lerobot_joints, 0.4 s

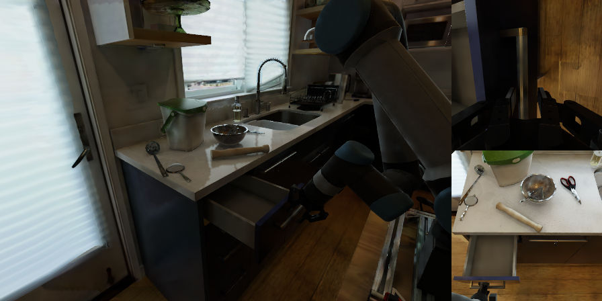R joints -194 -46 156 -227 -83 77, 392 67 -69, 47 0 -88, -88 0 -47, 30. Camera 156 657 393, 63 -68 -36, -74 -67 -2
{"j1.pos": -194.5, "j2.pos": -46.3, "j3.pos": 156.1, "j4.pos": -227.2, "j5.pos": -83.2, "j6.pos": 77.0, "grip.pos": 35}

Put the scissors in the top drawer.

{"j1.pos": -195.3, "j2.pos": -58.5, "j3.pos": 159.5, "j4.pos": -218.4, "j5.pos": -82.8, "j6.pos": 76.0, "grip.pos": 35}
